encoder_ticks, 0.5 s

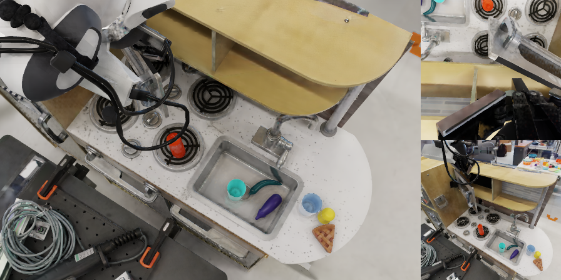R joints 13 -7 -9 -137 0 146 -4, 549 38 457, 27 5 -96, -13 99 1, 1. Camera 287 -270 1078, 29 19 -94, 56 -83 0
2192,1964,1944,490,2045,3713,2004,1

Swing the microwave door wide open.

2195,2102,1938,549,2089,3746,1932,1
